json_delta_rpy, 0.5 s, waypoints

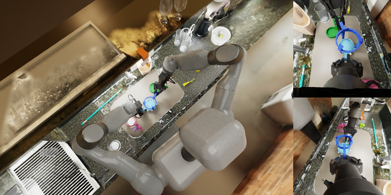R 384 -146 91, -17 48 -86, 94 34 1, 12. L 368 -17 24, -1 -38 -92, -100 3 0, 15. Camera 132 133 1272, 23 -18 -96, -62 -79 0

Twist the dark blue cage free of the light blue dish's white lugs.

{"right": {"position": {"x": 2.0, "y": 3.5, "z": -1.9}, "grip": 0.00}, "left": {"position": {"x": 1.0, "y": 15.6, "z": -7.9}, "rotation": {"roll": 2.1, "pitch": 0.0, "yaw": 0.5}, "grip": 0.00}}
